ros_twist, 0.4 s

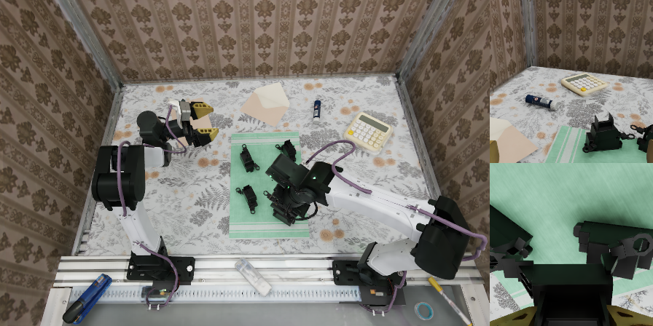R 167 -58 120, 15 25 -96, -49 -82 -29, 31. L 400 154 205, 26 -97 5, -97 -25 3, 77. Camera -146 -2 943, 47 6 -88, 3 -100 -5

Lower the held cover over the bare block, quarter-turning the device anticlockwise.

right_twist: {linear: {x: -0.001, y: 0.001, z: -0.027}, angular: {x: -0.11, y: 0.04, z: -0.01}}
right_gripper: {position: 0.000}
left_twist: {linear: {x: 0.000, y: 0.000, z: 0.000}, angular: {x: 0.00, y: 0.00, z: 0.00}}
left_gripper: {position: 0.078}
